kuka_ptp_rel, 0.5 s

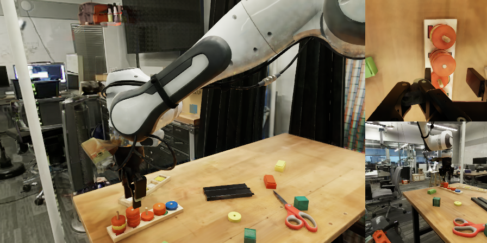R joints -6 26 21 -102 -13 127 121, 641 150 82, 3 0 -100, 98 -18 3, 48. Camera 123 459 447, 70 -67 -25, -70 -71 -2

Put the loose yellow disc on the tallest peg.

PTP_REL {A1 -4.37, A2 -7.85, A3 -0.31, A4 -10.77, A5 3.21, A6 3.55, A7 -5.31}
GRIP(48.0)
